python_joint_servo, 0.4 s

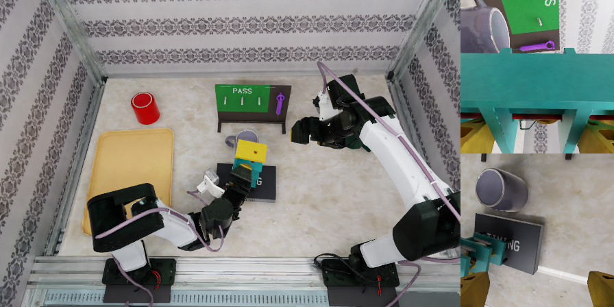R joints 17 83 79 -62 -17 18, 305 -165 213, 29 38 -88, 9 -92 -37, 73. L joints -70 95 22 66 -46 -87, 239 8 148, 91 -40 -8, 2 -15 99, 58. Camera -185 17 963, 51 3 -86, 1 -100 -3
right.servo_j([0.291, 1.450, 1.380, -1.079, -0.294, 0.313])
right.gripper.move(0.073)
left.servo_j([-1.223, 1.654, 0.382, 1.160, -0.798, -1.523])
left.gripper.move(0.058)

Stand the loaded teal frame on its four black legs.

left.servo_j([-1.212, 1.761, 0.358, 1.399, -0.792, -1.566])
left.gripper.move(0.041)
